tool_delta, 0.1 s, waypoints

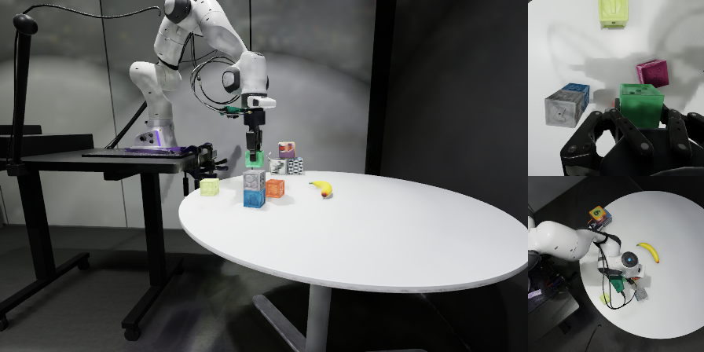R -32 114 877, 0 100 2, 20 -2 98, 54. Camera 245, 0 20 98, 100 0 0

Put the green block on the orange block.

R430491515502500511459
